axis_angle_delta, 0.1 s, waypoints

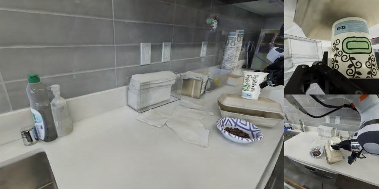R 408 -285 157, 38 77 -50, -84 52 17, 79. Camera 230 488 345, 72 -59 -36, -63 -78 2

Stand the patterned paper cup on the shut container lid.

position: 0.1 0.2 0.7; rotation: 0.48 -0.88 -0.01 2.7
